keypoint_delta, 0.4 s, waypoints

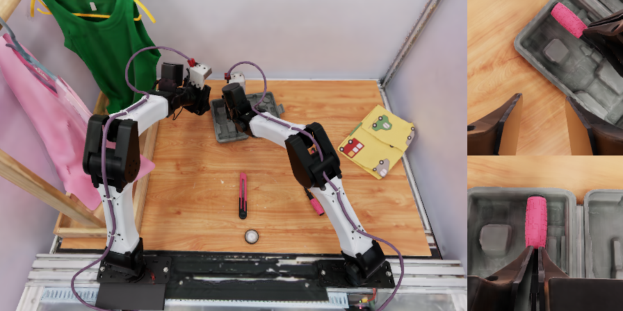R -17 807 686, -16 48 86, 98 0 19, 7. L -120 750 656, 50 59 63, 79 -2 -62, 41. Camera 854, -2 86 51, 100 2 0

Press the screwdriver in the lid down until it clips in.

R505522491509521488500519487 L501500500502500497495501502
